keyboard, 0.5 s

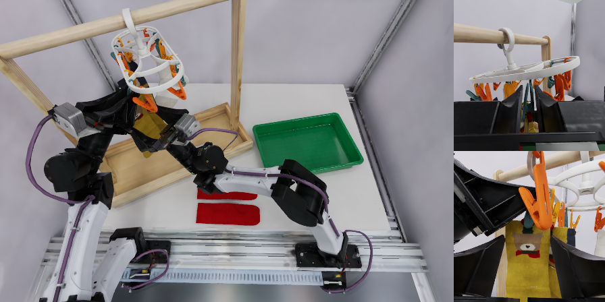R -217 463 382, -62 -69 38, 53 0 85, 73. L -221 393 391, 47 -57 68, 85 7 -53, 16. Camera 864, -1 86 52, 100 1 0

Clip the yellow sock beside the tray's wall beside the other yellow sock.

R> x5 L> a2 r2 s1 z15
